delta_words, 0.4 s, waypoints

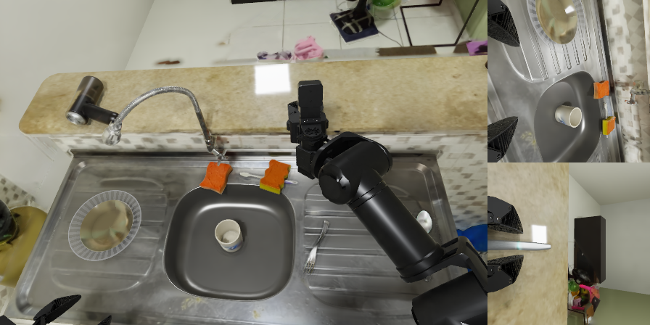R 79 634 592, 5 40 92, 100 -1 -5, 29. L -434 741 129, 38 59 72, 89 -1 -46, 92. Camera 979, -11 83 55, 99 13 0

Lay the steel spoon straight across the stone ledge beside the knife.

R right 50 up 10 near 70 tipaway 2 ccw 27 tipright 18 open 1
